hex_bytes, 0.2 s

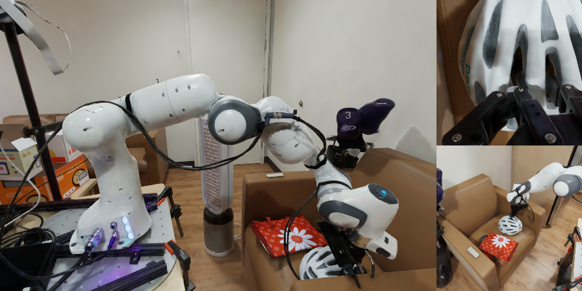R 399 624 557, -4 97 23, -10 -24 97, 27. Camera 523, -1 31 95, 100 3 0

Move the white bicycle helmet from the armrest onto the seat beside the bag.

802800787800800800B0A
